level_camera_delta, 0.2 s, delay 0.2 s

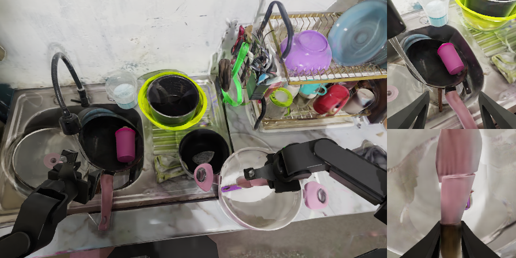R 272 691 184, -1 100 -2, -10 2 99, 22. L -243 669 202, 22 65 73, 96 1 -29, 60. Camera 823, 6 89 45, 100 -7 0

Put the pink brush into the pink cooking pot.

R477545488502492502489 L500500500500500500501
